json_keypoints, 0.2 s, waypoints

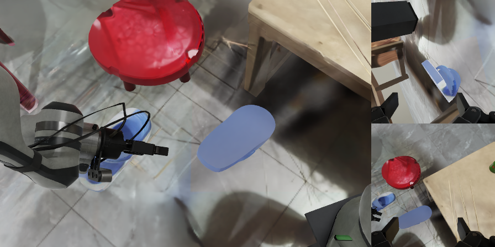R 348 -362 811, 47 2 -88, 0 -100 -2, 88. L 364 29 225, -28 -80 -53, 45 39 -81, 88. Camera 5 -4 1255, 37 -5 -93, -32 -94 -8
{"right": {"points": [291.0, -364.5, 916.9, 347.6, -308.3, 812.2, 348.0, -416.5, 810.2]}, "left": {"points": [397.4, 124.8, 289.4, 388.4, 49.7, 181.7, 340.3, 8.0, 269.0]}}

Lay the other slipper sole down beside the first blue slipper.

{"left": {"points": [369.3, 107.7, 275.1, 360.7, 30.1, 169.2, 340.4, -20.1, 262.5]}}
